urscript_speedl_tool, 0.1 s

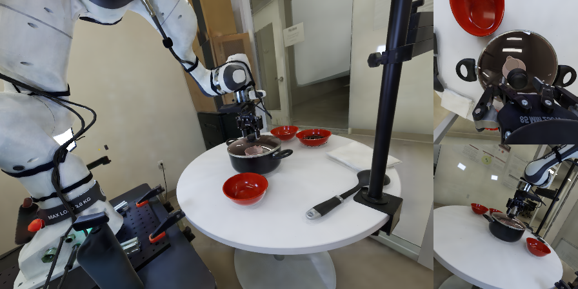R 106 248 702, 0 100 0, -60 0 80, 75. Camera 399, -8 33 94, 97 23 0

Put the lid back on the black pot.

speedl(in_tool([-0.003, -0.002, -0.222, 0.00, 0.00, 0.00]), a=5)
rq_move(39)
